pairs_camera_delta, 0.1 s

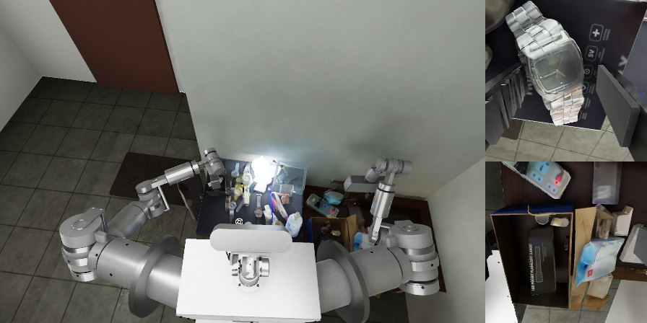R 558 169 1377, 1 53 85, 100 3 -2, 96. L -149 113 1547, 0 51 86, 20 84 -50, 48. Camera 1486, 0 -52 -86

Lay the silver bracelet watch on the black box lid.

L: position x=+0 y=-5 z=-12 rotation rx=-0.1 ry=+0.1 rz=+0.3
